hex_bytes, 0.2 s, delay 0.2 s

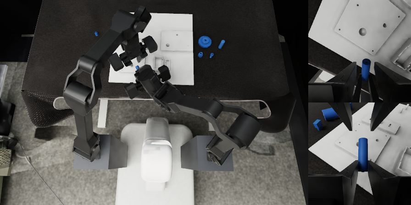R -56 771 358, -41 58 70, 86 1 50, 11. L -82 734 398, 0 100 0, 86 0 51, 25. Camera 838, 0 96 29, 100 0 0

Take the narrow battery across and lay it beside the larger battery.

7F980A8018087FE800ED580C7FA7FA7FF7F5807B34
